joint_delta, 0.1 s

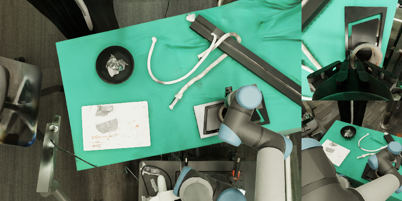R joints -202 -98 137 -131 -92 53, 373 -16 76, 0 -4 -100, -96 -26 1, 12. Camera 260 294 1218, 10 1 -99, 4 -100 -1

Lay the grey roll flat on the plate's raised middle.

R500500500500500500514
